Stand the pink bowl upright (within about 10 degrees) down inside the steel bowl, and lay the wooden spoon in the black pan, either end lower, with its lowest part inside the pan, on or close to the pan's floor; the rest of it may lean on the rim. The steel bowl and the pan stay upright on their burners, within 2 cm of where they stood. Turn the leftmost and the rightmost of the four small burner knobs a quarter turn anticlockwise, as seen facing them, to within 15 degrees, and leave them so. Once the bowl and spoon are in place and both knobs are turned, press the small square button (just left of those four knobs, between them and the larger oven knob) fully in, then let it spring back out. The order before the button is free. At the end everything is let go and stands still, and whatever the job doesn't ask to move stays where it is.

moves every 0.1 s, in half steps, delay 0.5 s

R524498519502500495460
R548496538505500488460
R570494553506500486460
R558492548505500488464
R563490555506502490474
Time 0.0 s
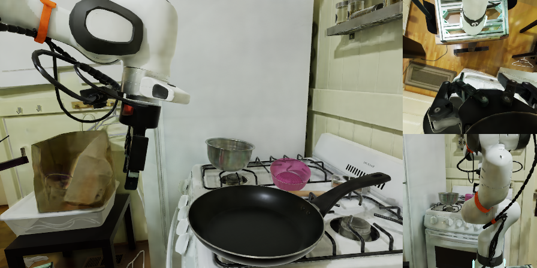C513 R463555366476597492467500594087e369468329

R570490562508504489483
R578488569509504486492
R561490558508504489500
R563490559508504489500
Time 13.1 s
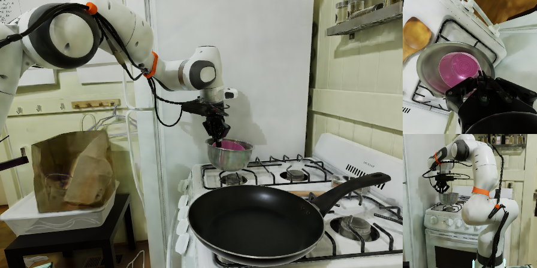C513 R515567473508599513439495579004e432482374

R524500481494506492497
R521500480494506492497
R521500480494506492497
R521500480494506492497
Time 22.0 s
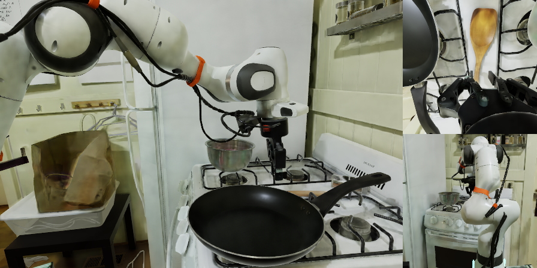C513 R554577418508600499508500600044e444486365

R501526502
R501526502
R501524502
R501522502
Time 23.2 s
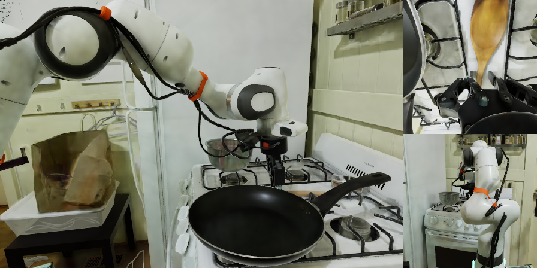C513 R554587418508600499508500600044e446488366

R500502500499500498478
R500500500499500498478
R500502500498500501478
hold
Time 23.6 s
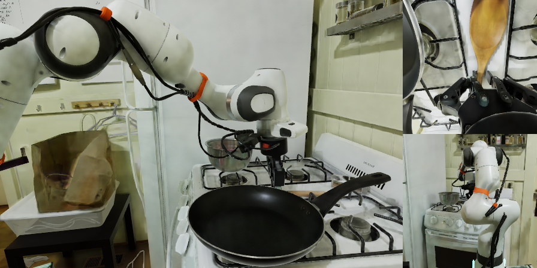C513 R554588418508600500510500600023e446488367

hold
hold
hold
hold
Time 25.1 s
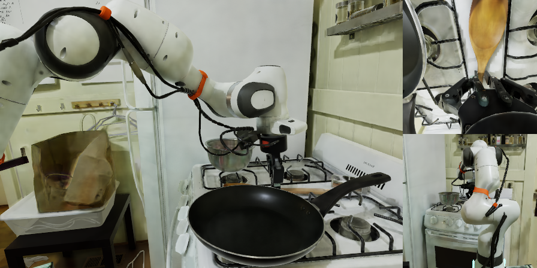C513 R554582419507600499510501599023e445487366

R473466399500504491490
R467486393500502491490
R467490393501502488490
R465490396501500486490
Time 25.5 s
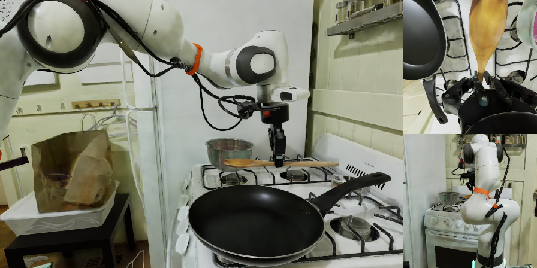C513 R555560415510600498512500599023e440483363

R463488397501500486490
R460486396501500486490
R460486399501498486490
R461486398501498486490
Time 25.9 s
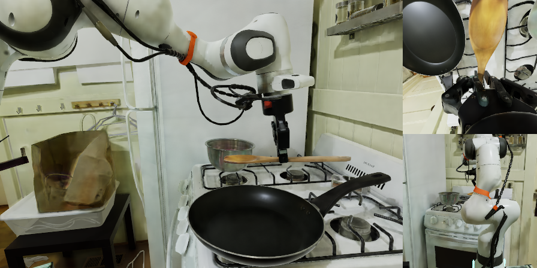C513 R553558401512599496518502598023e434477358

R462486400500498484490
R462486400500498484490
R464496403500498484490
R463506406500500484490
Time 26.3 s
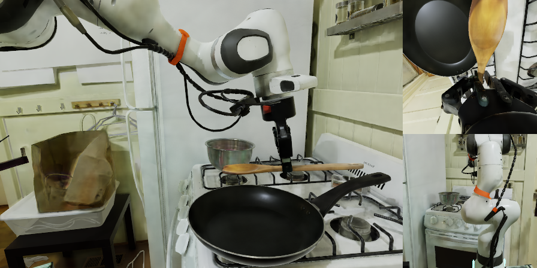C513 R550558386517598494522502598023e427472352

R468508428501498486490
R474524452502496490490
R480532475502494492490
R485536485502492492490
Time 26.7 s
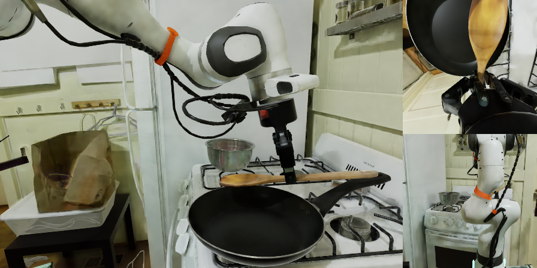C513 R547558371521597492525502597023e420468347

R493522490501492493490
R495516491501492493490
R501512493501494493490
R503512494501494493490
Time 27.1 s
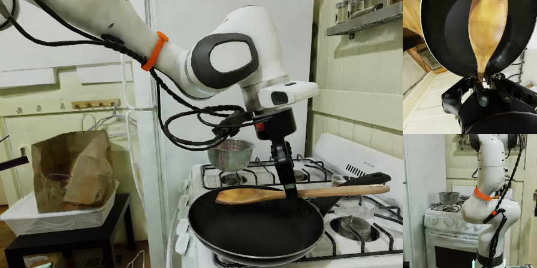C513 R544563362524597492527501596023e416467344

R503514494502494495490
R505514493502494495490
R505512493502494495490
R506512494501494493490
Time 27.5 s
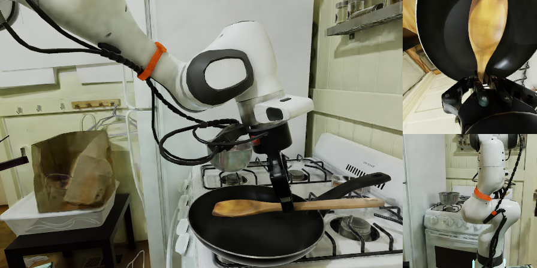C513 R543568362525597492527501596023e416467344

R506508494501494493490
R506502494502494495490
R505498493502496495490
R505498493502496495490
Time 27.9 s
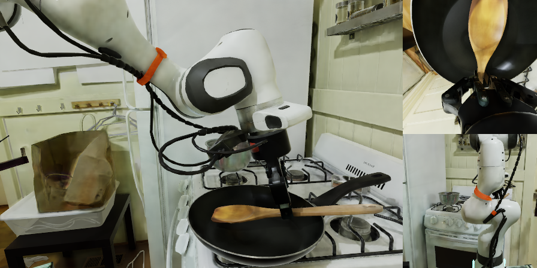C513 R542572362524597492526501596023e417467345

R505498493502496495490
R503498494502496495490
R503498494502496495490
R502498495
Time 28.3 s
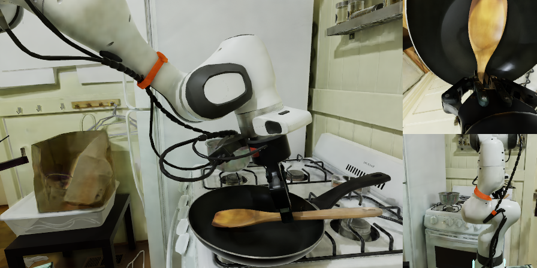C513 R543573362525597492526501597023e417467345

R501496497
R497496499
R495496503
R495496503
R495496503
R496496502
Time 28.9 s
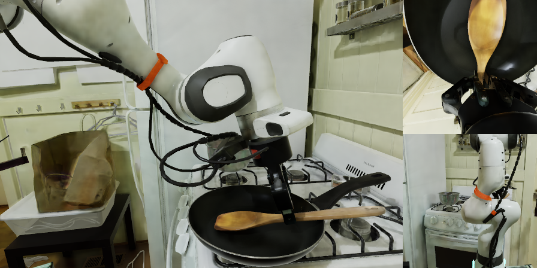C513 R544573361527596493525500597023e417467344

R496496502
R498496501
R500496500
hold
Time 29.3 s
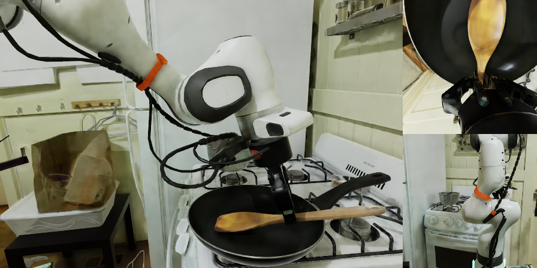C513 R543573361527596493524500597023e417467344

hold
hold
hold
hold
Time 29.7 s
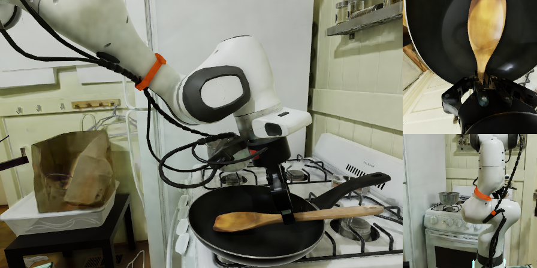C513 R543573361528596494524500597023e416467344

R501500502500500500522
R501498502500500500522
R501498502500500500522
R498496501500500500514
R495452503498500501505
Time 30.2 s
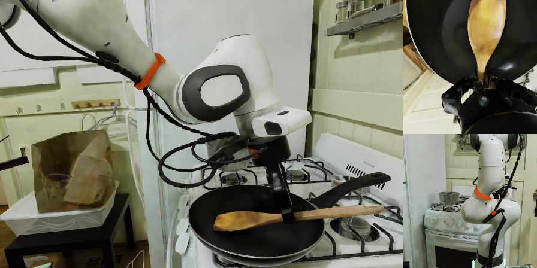C513 R543573361528596494524500597022e416467344

R491408505
R463408515498496501500
R438426524496490502500
R415458532496486500500
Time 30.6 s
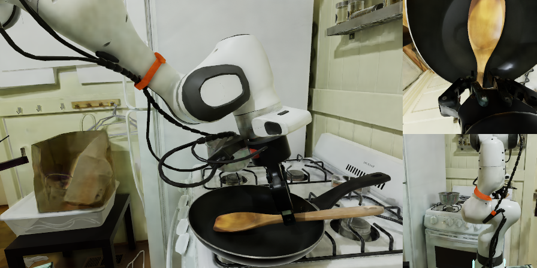C513 R543572361528596494524499597045e415467344

R402486532494484501500
R394500532492484502500
R392504531493484499500
R419504518493490499500
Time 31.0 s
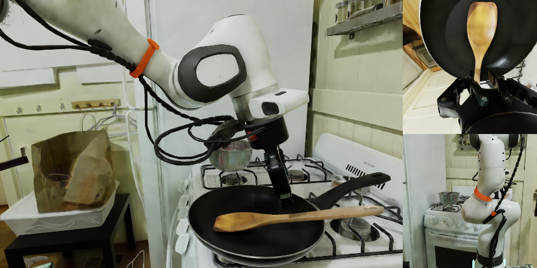C513 R539560364529595495522499598045e408465342

R419502518495490498500
R418502521495492498500
R409502526495490498500
R429500520496492497500
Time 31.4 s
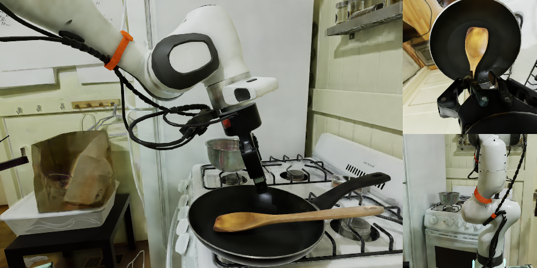C513 R528559369529595495514501599045e399464339

R425498520495492496500
R421498522495492496500
R410500528494492497500
R427500521496494497500
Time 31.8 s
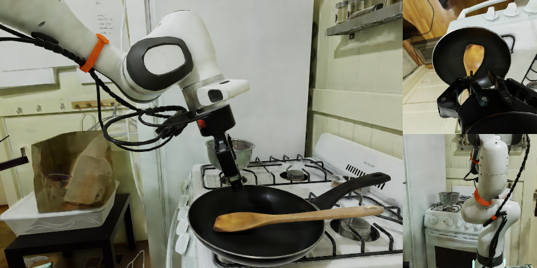C513 R515560374530595496506502600045e388464336

R425500520496494497500
R420500520495494498500
R409502526494492497500
R429500520496494497500
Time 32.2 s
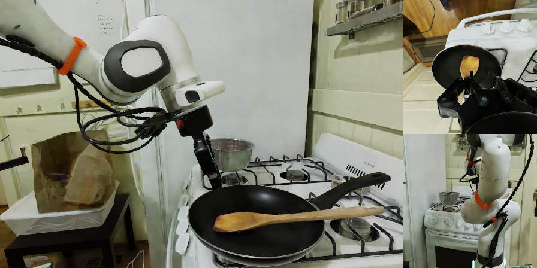C513 R504560378531595497500504600045e379466333

R433518518496496497500
R433536515496496497500
R431552519496494497500
R447568519
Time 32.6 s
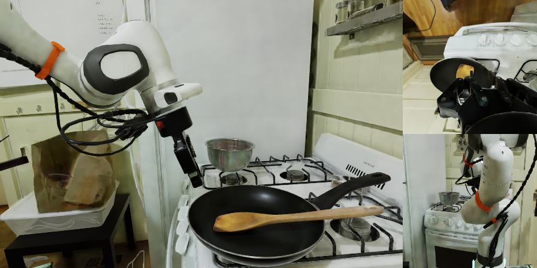C513 R494561383533594497493506600045e371468330

R467580515
R484590509
R494568506
R503568505
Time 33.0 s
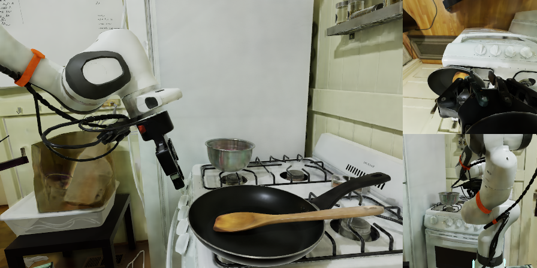C513 R485565385533594496489508599045e366470327

R510564506
R512566505
R512562505
R510554506
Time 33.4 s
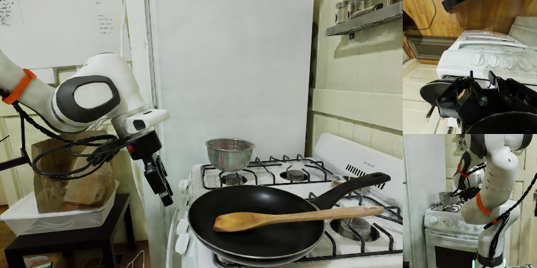C513 R479578386534594497487508599045e367469328

R511544508
R509536509
R509530509
R509526509
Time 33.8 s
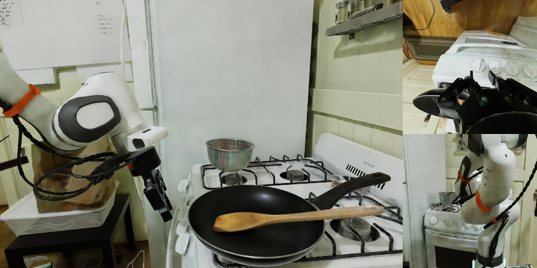C513 R479586386534594497487508599045e370468332

R509526509
R508524507
R506524508
R506518508
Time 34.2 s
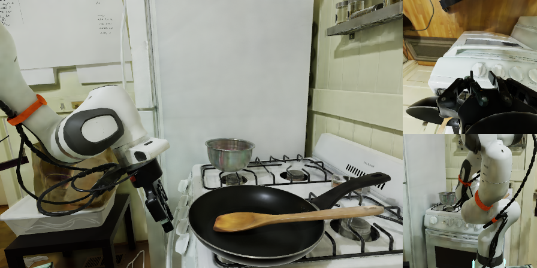C513 R479592386534594496488508599045e375466336

R506512508e530494505
R506508508e525496500
R507506510
R507504512
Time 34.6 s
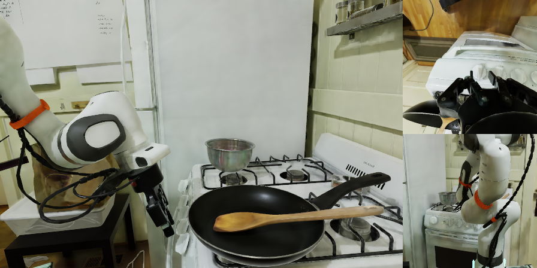C513 R480594385534594496488509599045e378465338

R505504513
R504504512
R506502511
R506500508
